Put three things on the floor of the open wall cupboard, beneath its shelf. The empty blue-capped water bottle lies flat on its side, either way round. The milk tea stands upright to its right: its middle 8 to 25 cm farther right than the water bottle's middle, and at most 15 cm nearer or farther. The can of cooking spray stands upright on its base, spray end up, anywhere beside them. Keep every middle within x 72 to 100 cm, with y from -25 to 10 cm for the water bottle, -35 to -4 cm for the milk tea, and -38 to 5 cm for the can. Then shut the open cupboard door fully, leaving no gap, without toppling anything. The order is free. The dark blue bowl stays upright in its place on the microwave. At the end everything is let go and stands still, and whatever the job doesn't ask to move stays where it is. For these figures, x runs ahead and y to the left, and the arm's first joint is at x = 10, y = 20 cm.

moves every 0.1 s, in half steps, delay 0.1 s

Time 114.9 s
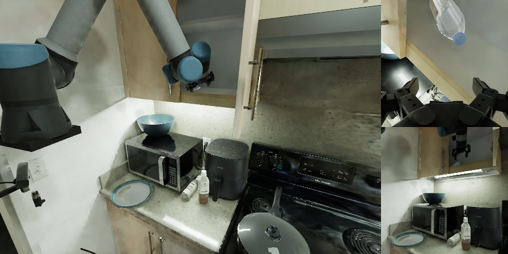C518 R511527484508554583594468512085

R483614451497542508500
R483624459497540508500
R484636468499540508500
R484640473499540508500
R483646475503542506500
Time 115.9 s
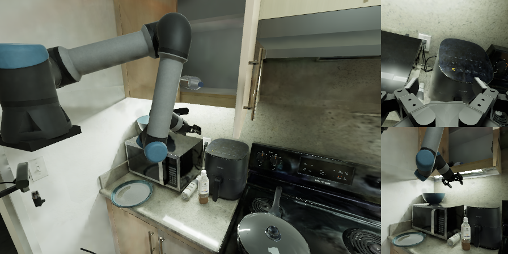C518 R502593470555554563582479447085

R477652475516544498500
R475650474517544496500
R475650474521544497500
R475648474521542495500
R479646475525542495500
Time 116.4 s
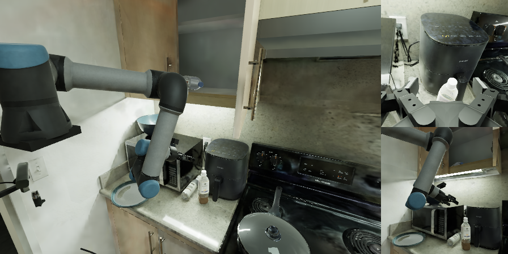C518 R497627464576544548558487420085

R481644477525540493500
R494628485525534495500
R503612490521528495500
R524578501514518498500
R537556509508510497500
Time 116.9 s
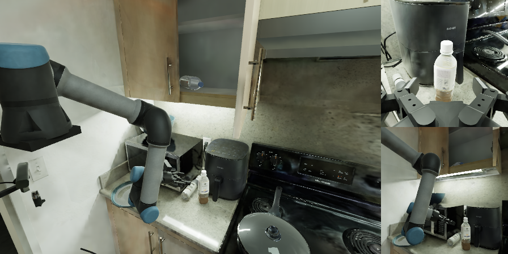C518 R497651462587535536539499408085

R537528513
R529518510
R514506504
R508502501
hold
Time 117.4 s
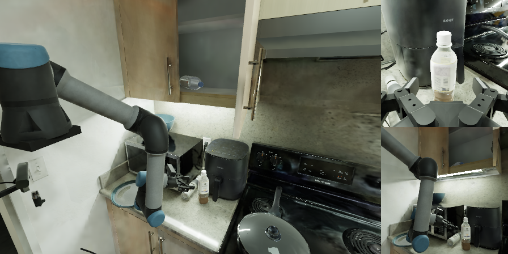C518 R502655464587534535538500407085

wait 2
R510502503
R517504508
R540514520
R557520526
R571526530
R573528528
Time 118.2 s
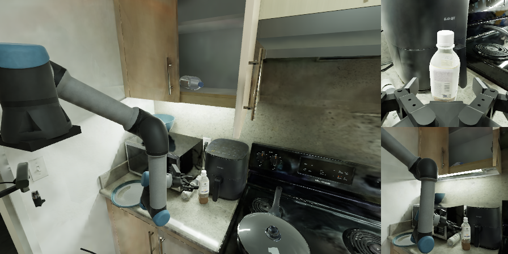C518 R513659469587534535538500407085

R561524523
R550520519
R531512510
R523510507
R512504502500502500460
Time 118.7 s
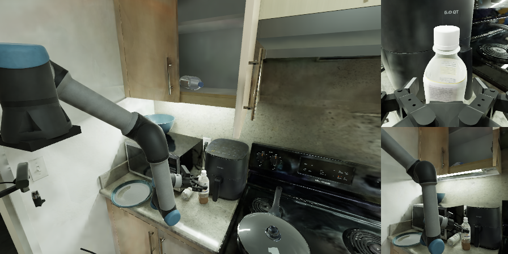C518 R521662472587534535538500407085

R508502501500502500460
R502500500500500500460
R502500500500500500460
R502500500500500500460
R502500498500500500460
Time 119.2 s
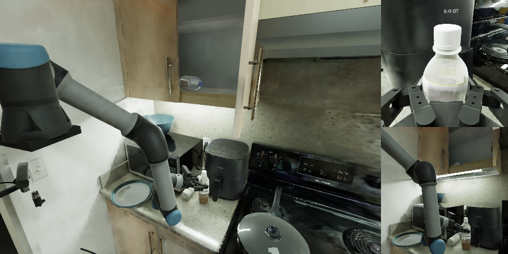C518 R522662472587534535537500407057

R500492500500500500460
R500484500
R502462500
R504442503
R505430505
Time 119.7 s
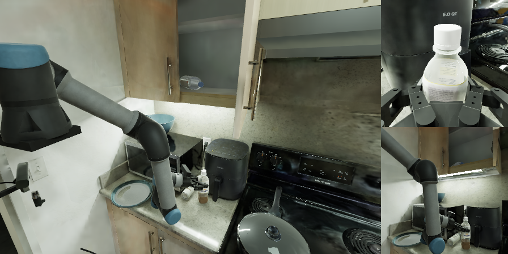C518 R521658472587535535537499407057

R505430507
R505446507
R503460506502498500490
R505478505
R505484505
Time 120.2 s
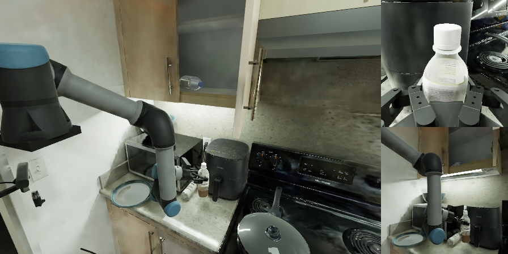C518 R521649472586536535538500407057

R507488505
R507490505
R507490505
R507490505
R504492503
R502496500
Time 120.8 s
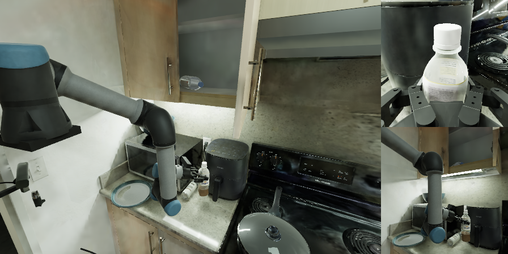C518 R522648473587535536538500407057

hold
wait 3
R500488502
R498478502
R498448502
R497428504498500500490
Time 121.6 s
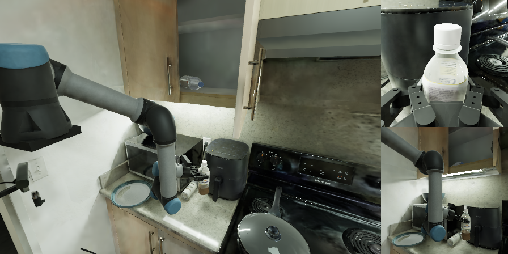C518 R521644473587535535538500407057

R499390506494498501490
R501368508492496501490
R501346506490496503490
R503340506490496503490
R502338502488494502490
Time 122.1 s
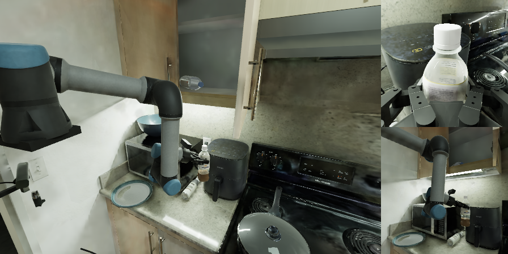C518 R521615474585538535540495408057

R502340502488492502490
R502340500488492502490
R504338501488494502490
R502338498488494502490
R502338498488492502490
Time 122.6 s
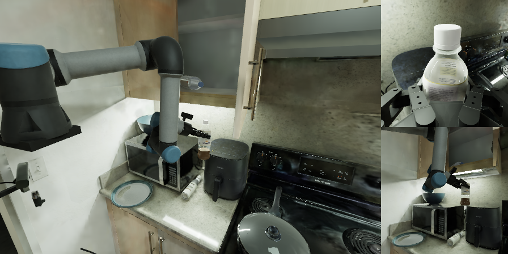C518 R522579474583543535545487411057

R500340498490492503490
R500340498490492501490
R500340498490492499490
R500340500490490497490
R501340504492490497490
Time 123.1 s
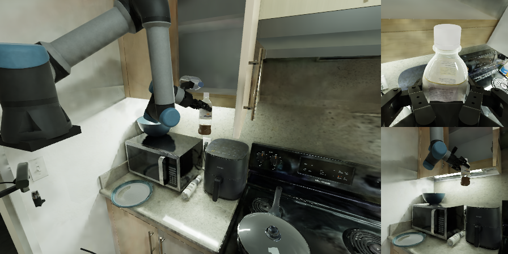C518 R522543474580546537550480416057

R501340506494490497490
R504342515494490497490
R507342521497488495490
R515348540501486496490
R521352553505484497490
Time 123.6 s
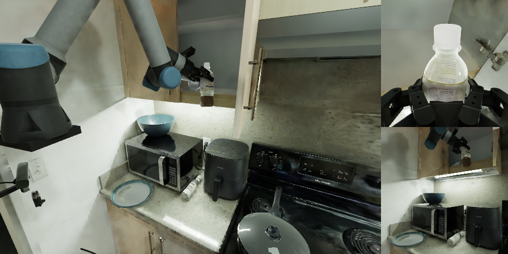C518 R523504479578545544558476422057

R533378579510482499490
R539402594514480502490
R551442622520478505490
R557466637523476507490
R561500642525478510490
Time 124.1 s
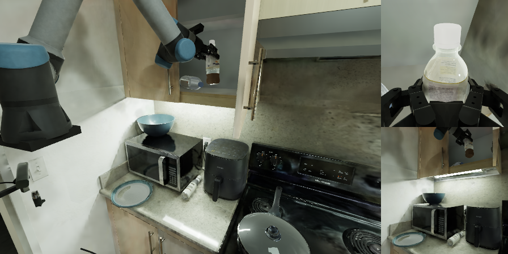C518 R534485504569539562570488430057

R556518633523478511490
R544544605517484510490
R533558581513486508490
R516564545507492505490
R507560525
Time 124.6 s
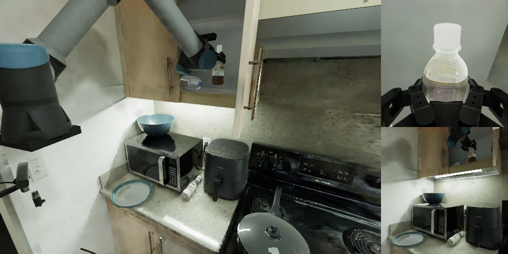C518 R543492523560534573578500437057

R499546508
R499534504
R500520502
R500514502
R500510502
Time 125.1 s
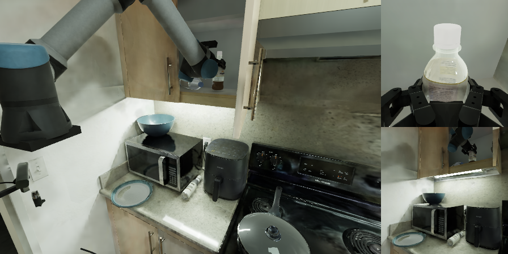C518 R543498523559534573578500437057

R500510502
R500510502
R500506502
hold
hold
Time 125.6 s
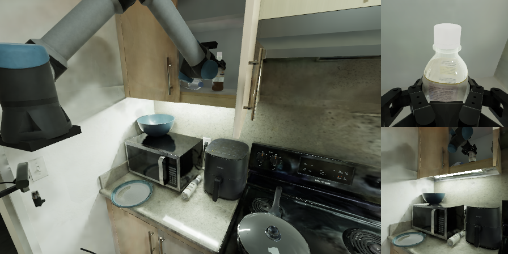C518 R543499523559534573578500437057

hold
R500502500500500500528
R498502500500500500528
R498500500500500500528
R500500500500500500521
R500500500500500500509
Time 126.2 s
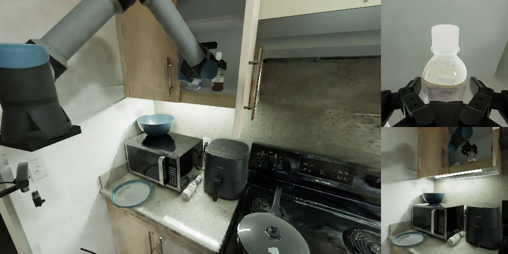C518 R542499524559534573578500437085

hold
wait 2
R493496491
R488492484
R472482466
R464474453
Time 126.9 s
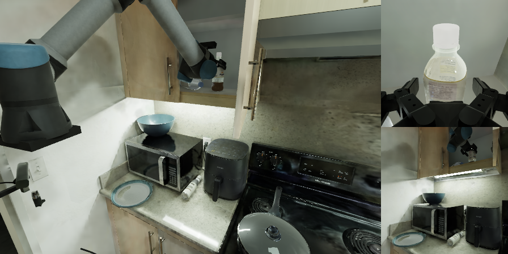C518 R540498521559535573578500437085

R451472435496498497500
R446474426495496495500
R441502417484484488500
R443528415476476483500
R447560418467464477476
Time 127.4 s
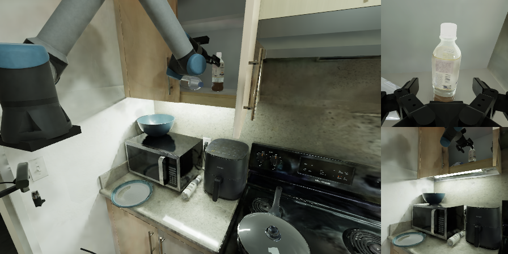C518 R528498505554538575583491445085

R450570422465462477476
R454580427465460475478
R457584431467460477493
R460590438469460477500
R463594444469458477500
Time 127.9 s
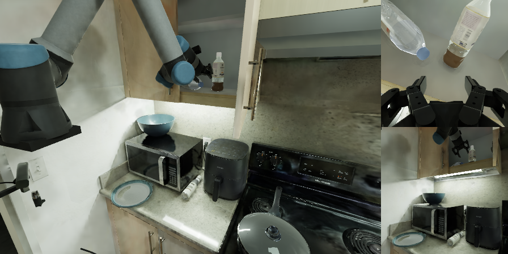C518 R517516490538550578591464478061

R467602451471458478500
R470606455473456478500
R475610464474456480500
R476612468474454480500
R479616475476454481500
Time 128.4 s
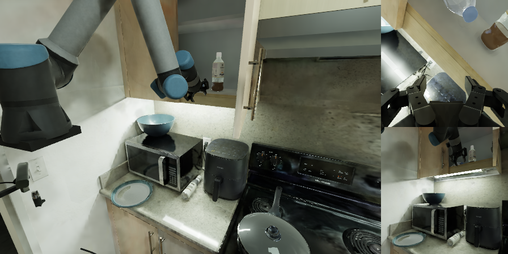C518 R510540481521562576584449518061

R483618479479452479500
R488620486481450479500
R489620490481448479500
R491622493481448479500
R491624495481448479500
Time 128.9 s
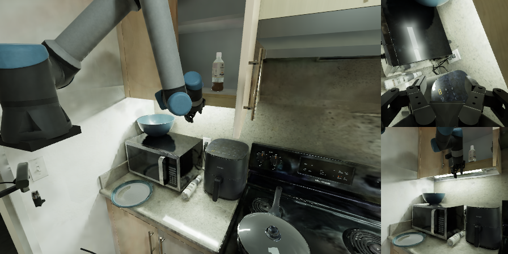C518 R506566478503571570560442556061

R492624497483446479500
R494624499483444479500
R496624499485442478500
R496626499487442478500
R494626501489440480500
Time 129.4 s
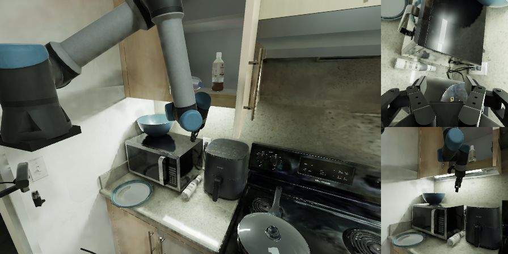C518 R505594477488580558519444581061

R494626501489440480500
R489624505491438481500
R487626506493438481500
R482628510494438483500
R484628510494438483500
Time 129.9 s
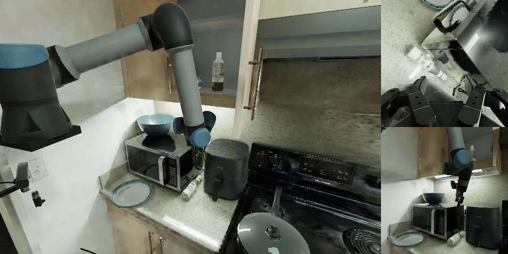C518 R503621479476587544471451582061

R488630510498438486500
R495634509500438488500
R505638507503440490500
R514640504505442493500
R514632504507452495500
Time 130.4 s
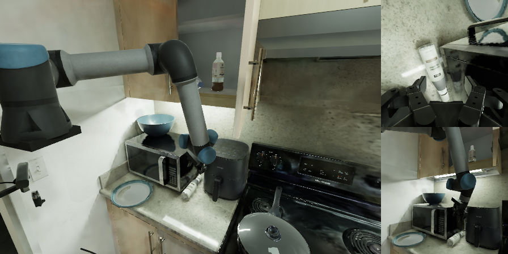C518 R503651481467589531432455558061

R510620503508460497500
R497596508506476499500
R489582509504484499500
R484554510
R487536506
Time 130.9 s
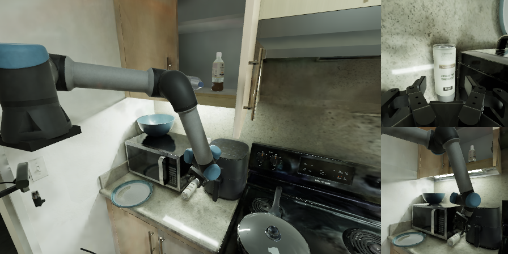C518 R503673483463589528421454541061

R492516503
R496508501
hold
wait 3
R495510503
R493516505
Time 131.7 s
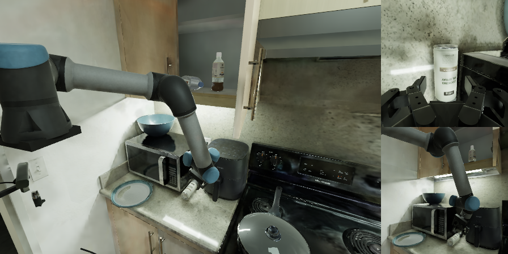C518 R503675483463589528421454541061

R484536514
R479548517
R477552519
R482544516
R484534512
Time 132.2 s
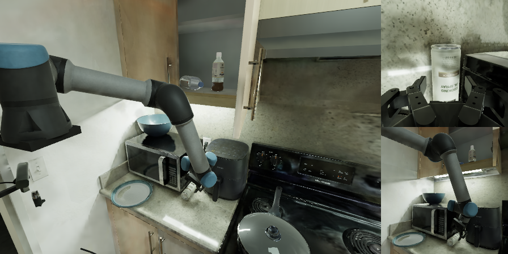C518 R499684487463589528421454541061

R487530508
R489520505
R492516503
R494510503
R498508502
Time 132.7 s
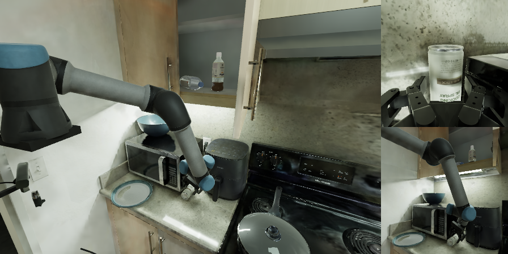C518 R497688488463589528421454541061

R498504502500500502460
R498502500500500502460
R498500500500500500460
R498500498500500500460
R500500498500500500460
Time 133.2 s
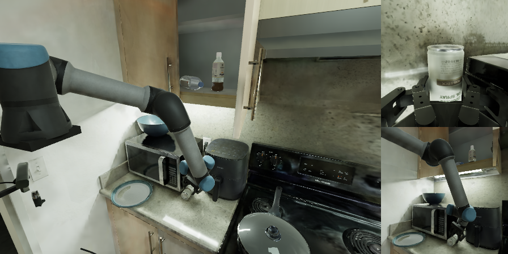C518 R497688488463588528421454541050

R500500498500500500460
R503494494
R505486491
R511468481
R521452477
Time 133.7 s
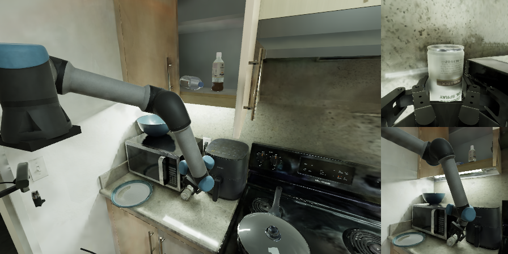C518 R496687487462588528422454541050

R522444473502498500490
R520444473504496499490
R513458480504496499490
R512468488504496499490
R512482498
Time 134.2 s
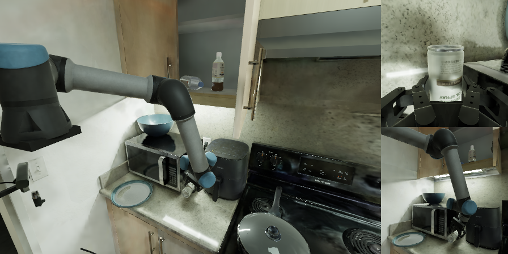C518 R498678481461588528421452538050

R510486499
R512492502
R512492502
R512492504
R508492503
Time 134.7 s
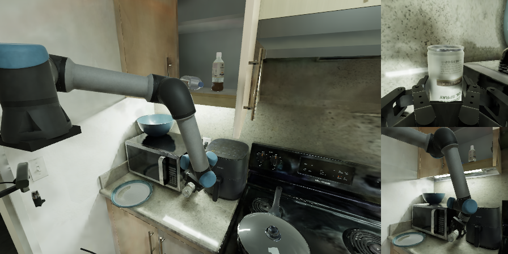C518 R498677481461588528421452538050

R508494501
R506496501
hold
hold
hold
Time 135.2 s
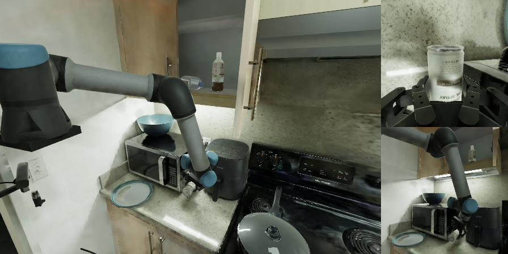C518 R499676481461588529420452538050

R499492496
R495484489
R491460477503498496490
R489444466505494495490
R484412453512490486490
R485394449517486480490
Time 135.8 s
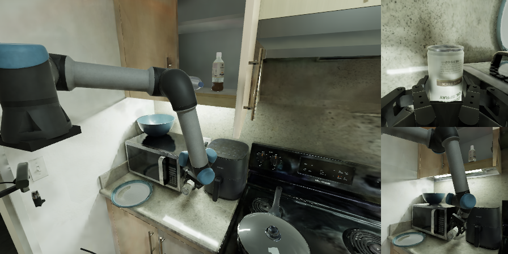C518 R497667475463588530418454534050

R487370448522488473490
R493362451524490471490
R502354454525500469490
R510354459525506469490
R517352462525514469490
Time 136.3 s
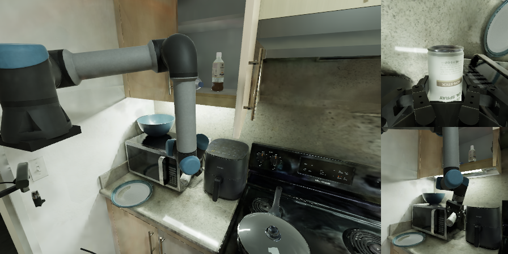C518 R495636465482587545408469523050

R519352464527518469490
R523350465527520469490
R521352469525520469490
R524350473523518469490
R525348477522518471490
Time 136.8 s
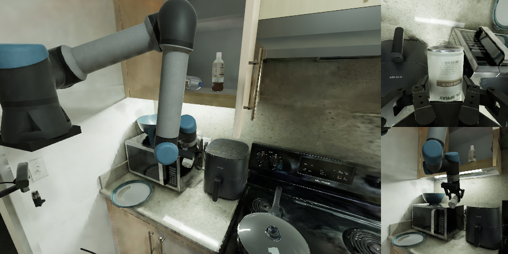C518 R500602457510578562406487532050

R532346484522518471490
R534346489522518471490
R540348500520518471490
R542348506520518471490
R548350517520518473490
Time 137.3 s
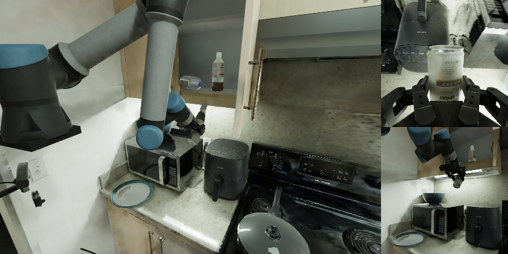C518 R509568456536561571410502544050

R550352521520518473490
R554356532520516474490
R556358536520516473490
R560360545522516475490
R564362549524516475490
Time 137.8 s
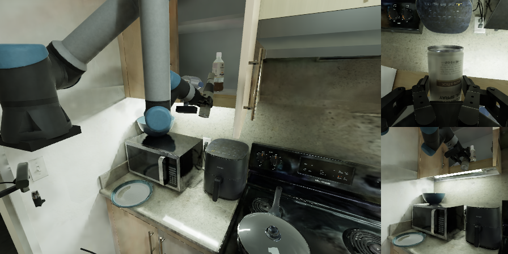C518 R521535462556540573418512556050

R568370560527516478490
R571376567530516476490
R580396580533518478490
R586410589535518479490
R586452595536514485490
